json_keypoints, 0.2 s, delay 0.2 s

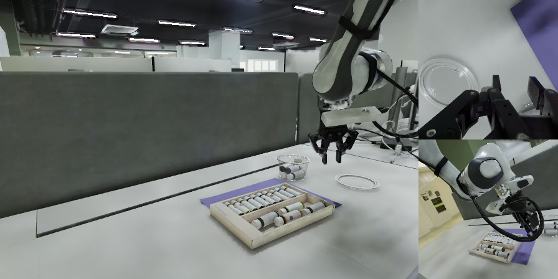R 528 -219 117, 4 -17 -98, 62 77 -11, 33. Camera 150 499 354, 80 -55 -22, -57 -82 -2
{"arm": {"points": [523.6, -198.7, 235.2, 511.6, -239.8, 120.0, 544.5, -198.9, 114.1]}}

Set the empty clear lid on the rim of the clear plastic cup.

{"arm": {"points": [534.9, -312.4, 197.7, 525.7, -338.0, 77.9, 544.2, -288.9, 77.5]}}
